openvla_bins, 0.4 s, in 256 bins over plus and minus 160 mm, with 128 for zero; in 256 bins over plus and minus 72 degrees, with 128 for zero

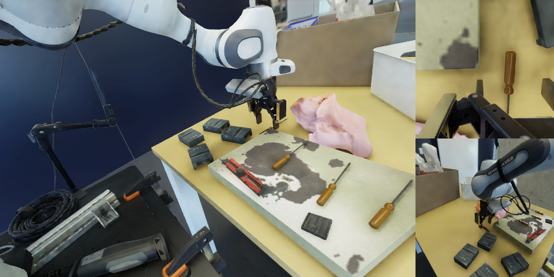R 203 -47 691, 23 84 49, -54 -31 78, 69. Camera 377, -22 -84 -49

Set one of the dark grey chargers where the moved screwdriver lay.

108 121 126 134 150 141 255
